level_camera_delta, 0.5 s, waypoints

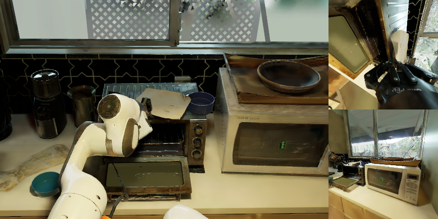R -42 743 1118, 29 60 74, 21 -80 57, 12. Camera 1041, 1 53 85, 100 -1 0

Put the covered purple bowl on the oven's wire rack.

R512524528503499501488
